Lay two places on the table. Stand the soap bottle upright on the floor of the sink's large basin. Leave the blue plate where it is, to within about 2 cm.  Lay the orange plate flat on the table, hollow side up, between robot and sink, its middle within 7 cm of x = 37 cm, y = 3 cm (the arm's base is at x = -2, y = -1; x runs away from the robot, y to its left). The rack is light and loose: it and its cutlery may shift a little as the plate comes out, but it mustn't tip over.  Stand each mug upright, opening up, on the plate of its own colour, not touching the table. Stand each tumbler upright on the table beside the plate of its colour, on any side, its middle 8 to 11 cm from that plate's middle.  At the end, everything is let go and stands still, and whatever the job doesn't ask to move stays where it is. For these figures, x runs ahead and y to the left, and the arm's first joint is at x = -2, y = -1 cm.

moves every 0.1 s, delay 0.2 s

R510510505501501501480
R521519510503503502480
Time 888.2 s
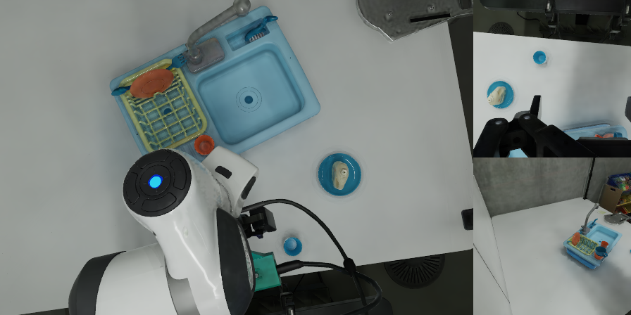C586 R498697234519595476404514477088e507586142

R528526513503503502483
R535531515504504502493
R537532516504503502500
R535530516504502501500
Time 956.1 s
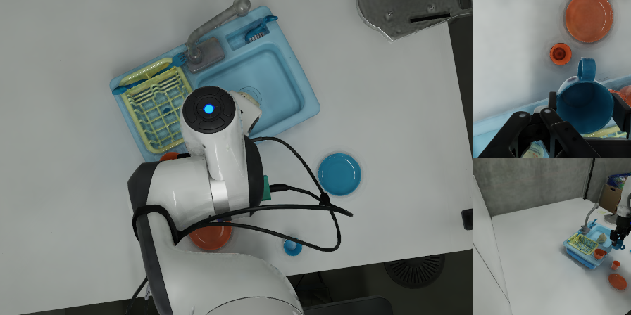C586 R493742264500599484401498487059e507601184

R543521502504499499490
R540521503504498499490
R542524504504498499490
R543526505504498499490
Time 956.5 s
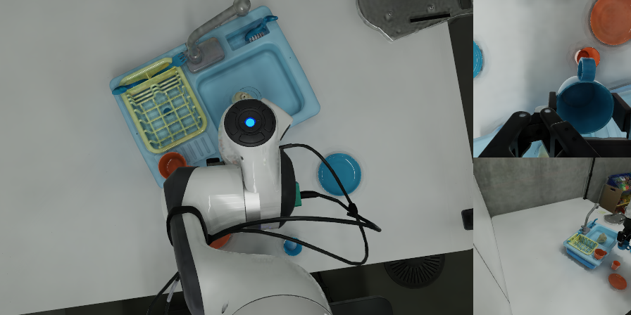C586 R505746263499599487401498487059e511601184

R541526505504498498490
R543527505504498498490
R544527505504498498490
R542525505504498498490
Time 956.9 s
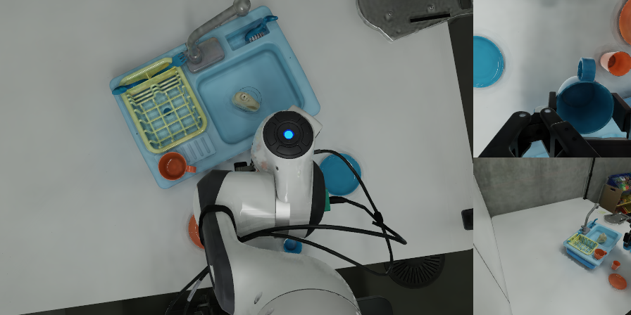C586 R517750262499599490401498488059e515603185

R544526505504498498490
R545527505504498498490
R542526505504498498490
R544527505504498498490
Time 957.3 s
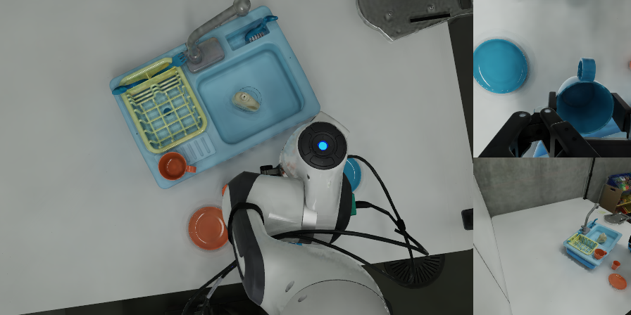C586 R530756261499600493401498488059e519605188

R545527505503498499490
R543526506503497499490
R544527508503498499490
R543528510504498499490
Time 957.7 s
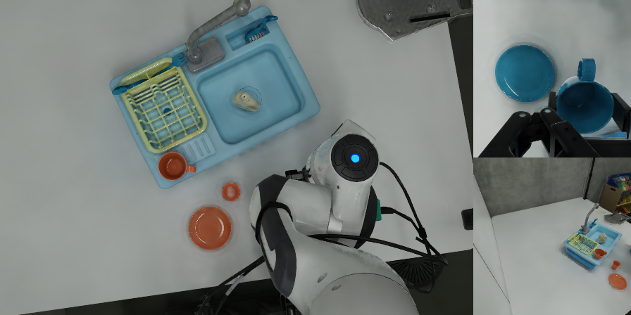C586 R542761260499600495401498488059e524608190

R540527510504498498490
R530524510503498499490
R520526511
R512527512
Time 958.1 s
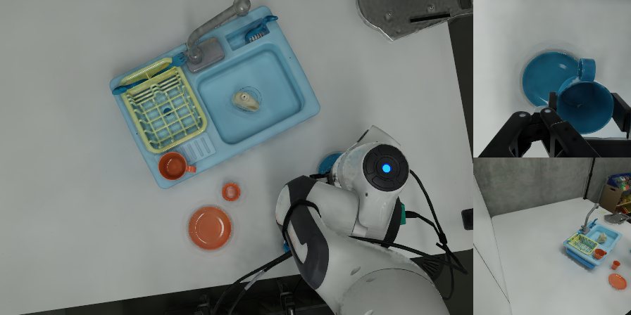C586 R553766259499600498401499487059e530611191

R508528512
R507528511
R507526511
R508523510
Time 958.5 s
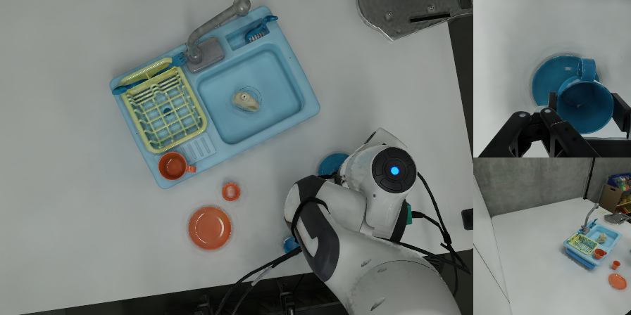C586 R557770259499600499401498487059e533615194

R508521510
R508520510
R508520509
R507518509
